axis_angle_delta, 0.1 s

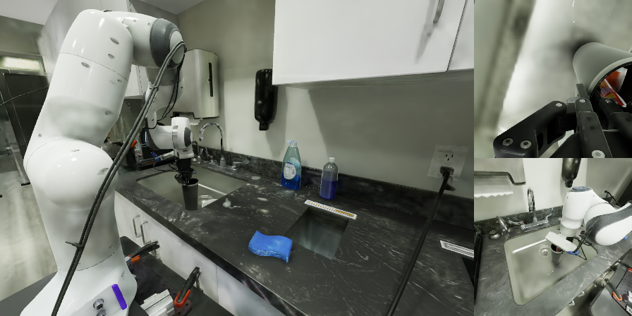R 475 254 0, -1 1 -100, 96 27 -1, 8. Camera -101 -460 400, 79 54 -27, 56 -83 -1

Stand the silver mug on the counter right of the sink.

position: 0.2 0.0 0.1; rotation: -0.18 -0.50 0.85 0.1; gripper: 0.0
